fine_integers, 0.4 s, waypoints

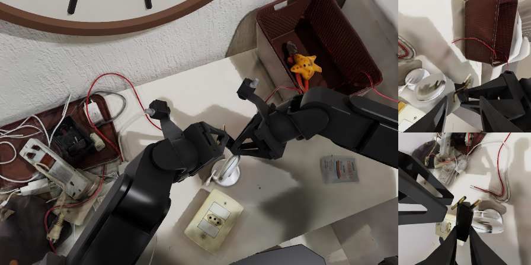R 465 13 169, 1 72 -69, 69 -51 -52, 16. L 475 55 193, 37 -70 -62, 10 -63 77, 41. Base. Camera 238 134 834, 38 -8 -92, -20 -98 0
46496,1343,16901,-21978,-8672,-3819,1574,47532,5478,19306,22388,3126,3732,4072,0,0,0

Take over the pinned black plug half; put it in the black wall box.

46504,1341,16911,-21985,-8675,-3824,0,47780,4124,17471,22438,3222,3574,4234,-1,0,-3
